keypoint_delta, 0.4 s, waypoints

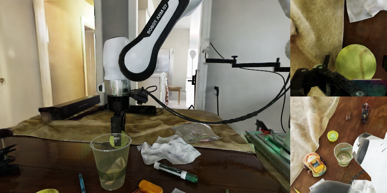R -89 254 561, 1 100 0, -2 0 -100, 88. Camera 283, 0 17 99, 100 0 0

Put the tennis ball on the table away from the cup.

R498501501495500505497501496
